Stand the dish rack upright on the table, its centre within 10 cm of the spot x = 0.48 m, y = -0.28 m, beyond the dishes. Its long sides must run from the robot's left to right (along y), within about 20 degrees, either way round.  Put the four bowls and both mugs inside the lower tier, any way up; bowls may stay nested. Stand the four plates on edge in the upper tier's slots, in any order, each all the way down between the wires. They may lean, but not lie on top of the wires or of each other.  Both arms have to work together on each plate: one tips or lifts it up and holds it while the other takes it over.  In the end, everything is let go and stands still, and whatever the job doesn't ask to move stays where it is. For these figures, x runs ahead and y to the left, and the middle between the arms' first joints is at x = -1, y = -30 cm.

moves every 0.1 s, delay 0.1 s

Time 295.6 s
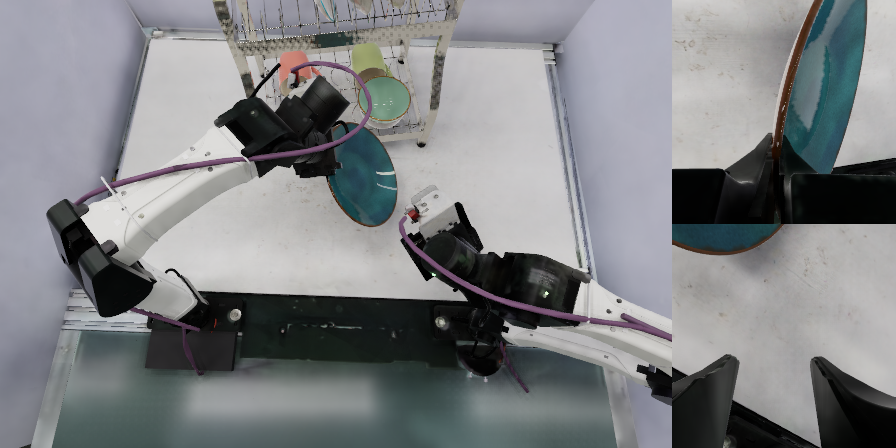C572 R543664296476569568581476553056 L498658332526586544596471501004

R481467504525501504500 L494467495505502493497
R476469502528498504505 L502473495504502493497
R473471501529496504500 L504475497504502492497
R474475504529496505500 L505474498505501492497
R475480505529495505500 L505474499506501491497
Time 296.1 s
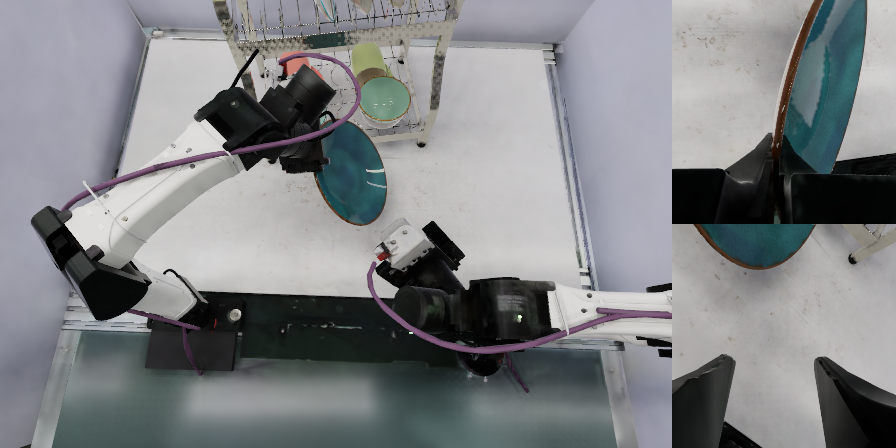C572 R533660292469553579572459556061 L494655331524587543596473501004

R475482505529494504500 L506473500506501491497
R474481504529493504500 L506473500506500491497
R473479502528493505500 L506473500506500491497
R475477502525494505500 L506473500506500491497
R479475502521496507500 L506473500506500491497
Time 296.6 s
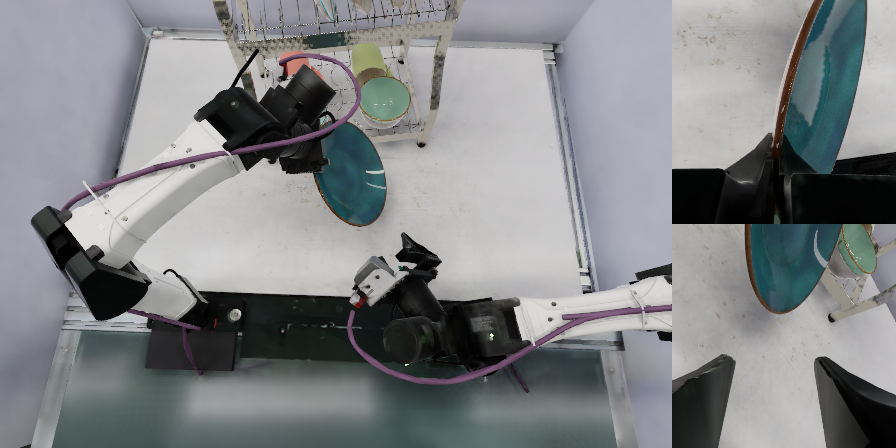C572 R524663292457532584558439553061 L494655331524587542596473500004

R483474505516499508500 L506473500506500491497
R487477507511501508500 L506474500506500491497
R490480508508502507500 L506477501505500492497
R492483510506503507500 L506479501505500493497
R494486510505503506500 L506480501504500493497
